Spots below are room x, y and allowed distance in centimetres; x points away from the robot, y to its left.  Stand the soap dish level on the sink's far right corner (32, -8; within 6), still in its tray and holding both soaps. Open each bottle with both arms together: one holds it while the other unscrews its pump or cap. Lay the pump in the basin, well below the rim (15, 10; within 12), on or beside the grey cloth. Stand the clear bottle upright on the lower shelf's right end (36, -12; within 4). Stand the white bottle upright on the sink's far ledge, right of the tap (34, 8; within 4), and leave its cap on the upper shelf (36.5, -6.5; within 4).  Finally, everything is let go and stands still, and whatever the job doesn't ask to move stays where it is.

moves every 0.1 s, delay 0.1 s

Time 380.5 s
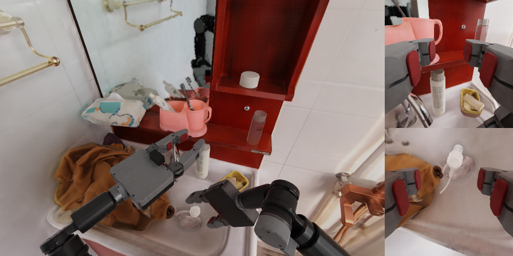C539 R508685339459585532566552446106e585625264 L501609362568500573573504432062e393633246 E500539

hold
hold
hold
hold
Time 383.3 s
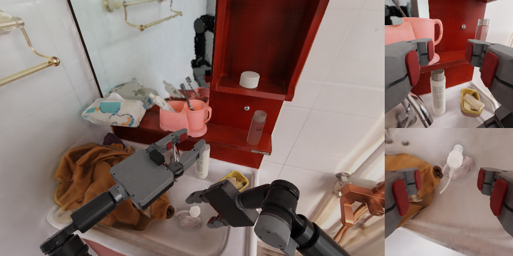C539 R508685339459585532566552446106e585625264 L501609362568500573573504432064e393633246 E500539

hold
L500501500500500500505
hold
hold
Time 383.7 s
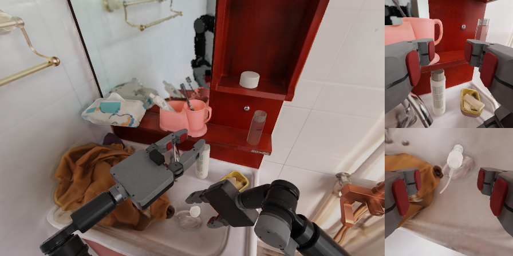C539 R508685339459585532566552446106e585625264 L501609362568500573573504432061e393633246 E500539

L500500500500500500506
hold
hold
L500500500500500500505
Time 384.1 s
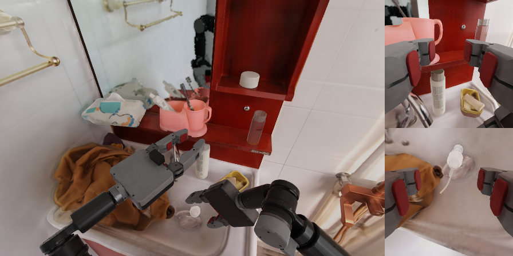C539 R508685339459585532566552446106e585625264 L501609362568500573573504432063e393633246 E500539

hold
hold
hold
hold
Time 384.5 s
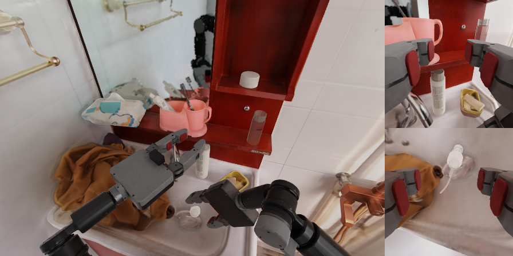C539 R508685339459585532566552446106e585625264 L501609362568500573573504432066e393633246 E500539

hold
hold
L500500500500500500505
hold
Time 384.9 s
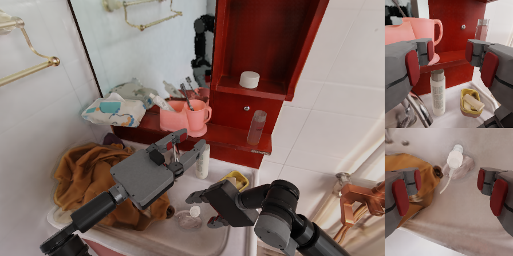C539 R508685339459585532566552446106e585625264 L501609362568500573573504432065e393633246 E500539

hold
L500500500500500500505
hold
hold
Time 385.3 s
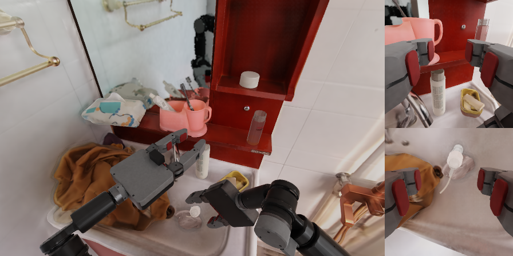C539 R508685339459585532566552446106e585625264 L501609362568500573573504432063e393633246 E500539

L500501500500500500505
hold
hold
hold
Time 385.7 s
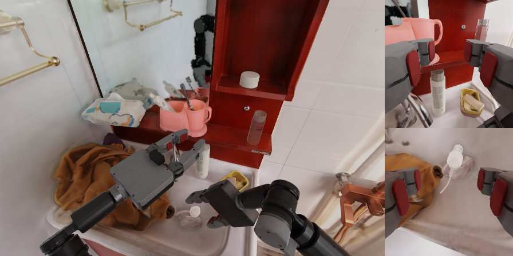C539 R508685339459585532566552446106e585625264 L501609362568500573573504432063e393633246 E500539

hold
hold
hold
hold
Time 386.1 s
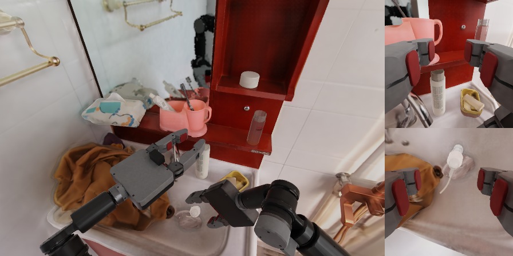C539 R508685339459585532566552446106e585625264 L501609362568500573573504432064e393633246 E500539

hold
hold
L500500500500500500505
hold
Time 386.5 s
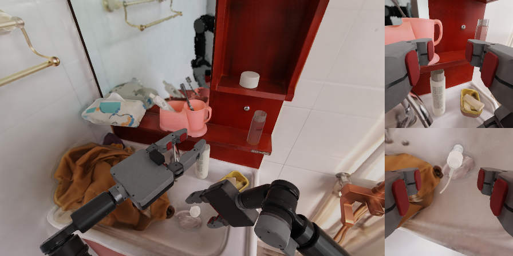C539 R508685339459585532566552446106e585625264 L501609362568500573573504432066e393633246 E500539

hold
hold
hold
hold
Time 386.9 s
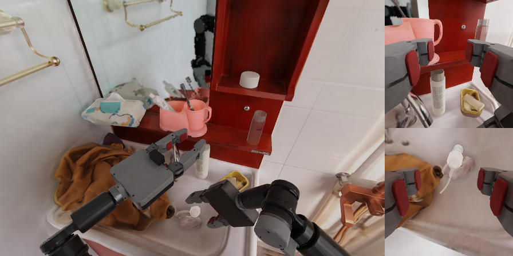C539 R508685339459585532566552446106e585625264 L501609362568500573573504432064e393633246 E500539

hold
L500500500500500500505
hold
hold
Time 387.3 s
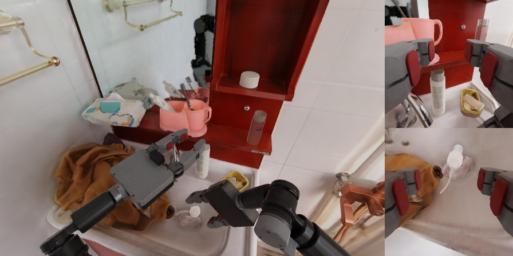C539 R508685339459585532566552446106e585625264 L501609362568500573573504432061e393633246 E500539

L500500500500500500507
hold
hold
L500500500500500500505
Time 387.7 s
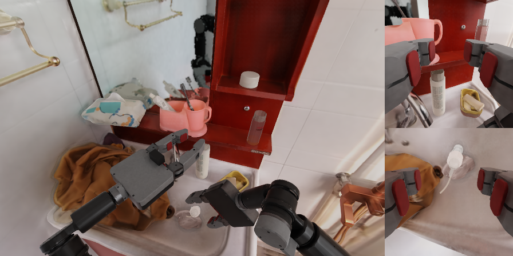C539 R508685339459585532566552446106e585625264 L501609362568500573573504432063e393633246 E500539

hold
hold
hold
hold
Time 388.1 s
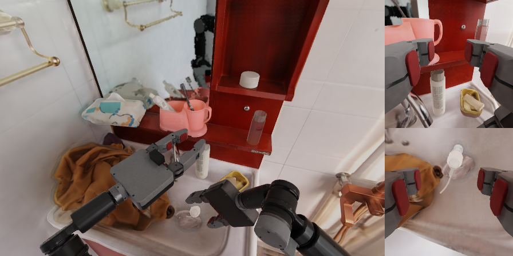C539 R508685339459585532566552446106e585625264 L501609362568500573573504432065e393633246 E500539

hold
hold
L500500500500500500505
hold
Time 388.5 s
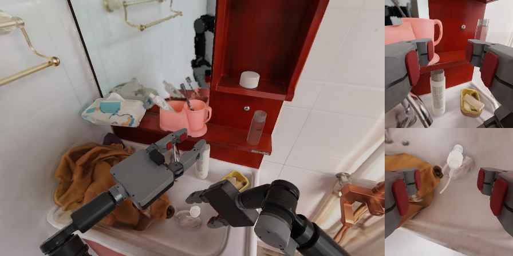C539 R508685339459585532566552446106e585625264 L501609362568500573573504432066e393633246 E500539

hold
L500501500500500500506
hold
hold
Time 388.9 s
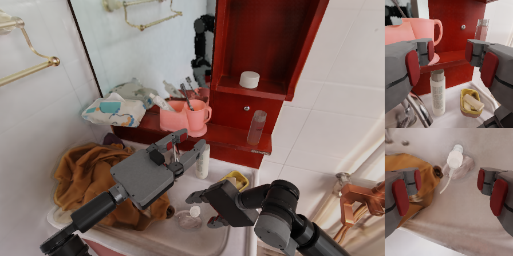C539 R508685339459585532566552446106e585625264 L501609362568500573573504432063e393633246 E500539

L500500500500500500505
hold
hold
hold
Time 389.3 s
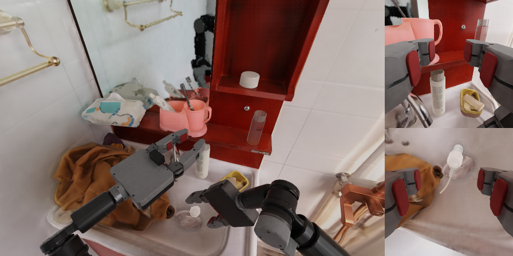C539 R508685339459585532566552446106e585625264 L501609362568500573573504432063e393633246 E500539

hold
hold
hold
L500500500500500501505
